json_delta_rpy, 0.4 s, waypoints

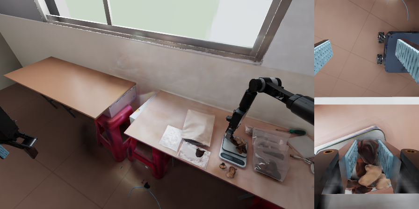R 639 -422 56, -1 0 -100, 69 -73 0, 30. L 364 445 315, -3 1 -100, 1 -100 -1, 84. Base. Camera 107 4 764, 75 -1 -66, -1 -100 0

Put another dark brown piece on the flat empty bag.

{"right": {"position": {"x": 0.2, "y": -0.1, "z": 21.6}, "rotation": {"roll": 0.0, "pitch": -0.1, "yaw": 0.0}, "grip": 0.37}, "left": {"position": {"x": -0.2, "y": 0.1, "z": 0.1}}}
